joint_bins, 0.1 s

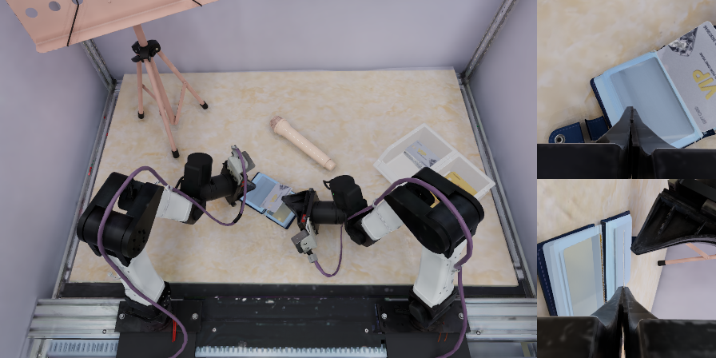R joints 36 107 28 51 -39 -101, 282 3 46, 17 92 -35, 21 32 92, 0. L joints -19 101 32 38 35 19, 338 96 33, 47 -78 -42, -85 -52 1, 0. Camera -158 15 962, 48 3 -87, 1 -100 -3

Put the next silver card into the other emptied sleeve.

130 130 129 130 131 129 0 128 128 128 128 128 128 0
